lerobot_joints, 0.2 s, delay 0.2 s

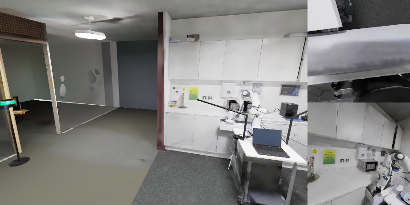R joints 22 27 25 -142 -95 162 142, 261 358 -162, 26 7 -96, 9 99 10, 88. Camera -2714 901 913, 94 27 -23, 28 -96 0
{"j1.pos": 22.5, "j2.pos": 27.1, "j3.pos": 24.7, "j4.pos": -141.6, "j5.pos": -94.6, "j6.pos": 162.4, "j7.pos": 142.2, "grip.pos": 100}

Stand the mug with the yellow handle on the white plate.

{"j1.pos": 22.4, "j2.pos": 27.1, "j3.pos": 24.7, "j4.pos": -141.7, "j5.pos": -94.6, "j6.pos": 162.6, "j7.pos": 142.2, "grip.pos": 95}
